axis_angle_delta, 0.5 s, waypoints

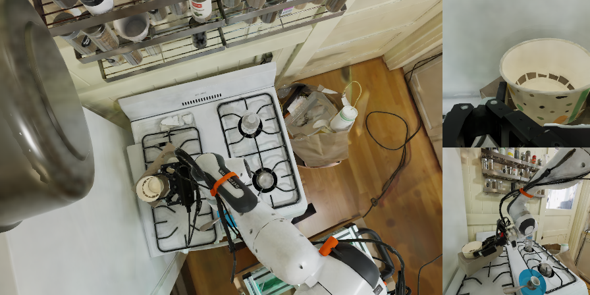R 551 393 164, 22 90 -37, 97 -24 -1, 78. Camera 474 177 1232, 10 -5 -99, -42 -91 0

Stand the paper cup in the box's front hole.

position: 0.4 0.5 -0.2; rotation: 0.67 -0.63 0.40 2.0; gripper: 8.7
